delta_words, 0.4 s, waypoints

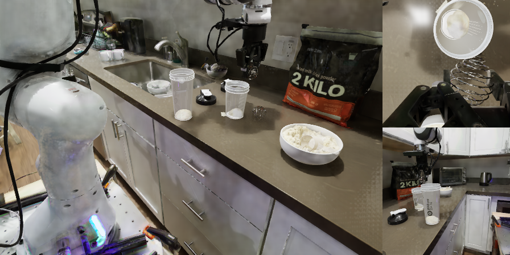R 206 245 793, 2 100 2, 77 -3 63, 52. Camera 432, 0 51 86, 100 1 0

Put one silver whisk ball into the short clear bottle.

R left 19 down 1 away 31 tipnear 1 tipleft 1 close 40
